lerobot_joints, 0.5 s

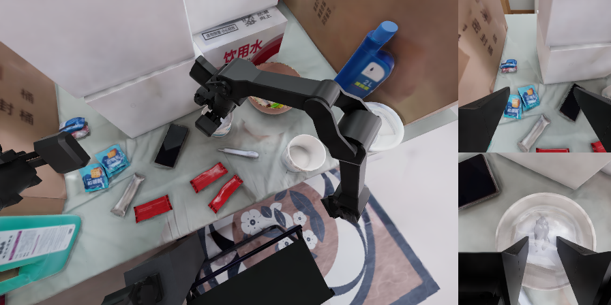R joints 31 126 104 -52 0 0, 420 -59 66, 23 14 -96, 52 -86 0, 36. L joints -1 70 73 -43 0 1, 354 305 288, 77 -2 -64, -2 -100 0, 86. Camera 117 20 594, 30 -12 -95, -37 -93 0
{"right_j1.pos": 30.6, "right_j2.pos": 126.0, "right_j3.pos": 104.2, "right_j4.pos": -52.4, "right_j5.pos": -0.4, "right_j6.pos": -0.3, "right_grip.pos": 42, "left_j1.pos": -0.6, "left_j2.pos": 70.0, "left_j3.pos": 73.3, "left_j4.pos": -43.4, "left_j5.pos": 0.4, "left_j6.pos": 0.5, "left_grip.pos": 100}

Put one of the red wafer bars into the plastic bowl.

{"right_j1.pos": 30.7, "right_j2.pos": 125.1, "right_j3.pos": 109.1, "right_j4.pos": -57.8, "right_j5.pos": -0.3, "right_j6.pos": -0.3, "right_grip.pos": 44, "left_j1.pos": -0.6, "left_j2.pos": 70.0, "left_j3.pos": 73.3, "left_j4.pos": -43.4, "left_j5.pos": 0.4, "left_j6.pos": 0.5, "left_grip.pos": 100}
